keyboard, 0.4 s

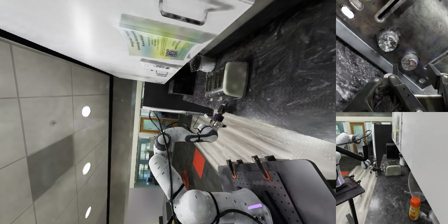R -510 573 516, 78 19 60, 50 -76 -41, 50. Camera 631, -81 15 57, 18 98 0

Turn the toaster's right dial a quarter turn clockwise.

> d5 w8
